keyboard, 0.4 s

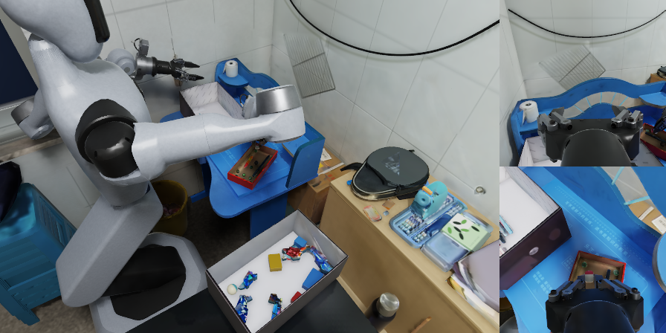R 29 905 966, 3 91 42, 98 5 -19, 16. L -196 691 1165, 91 30 27, 29 -1 -96, 90. Camera 992, 0 73 69, 100 0 0

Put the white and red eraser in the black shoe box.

R> a55 r47 w17 i3 e12 j12 x4
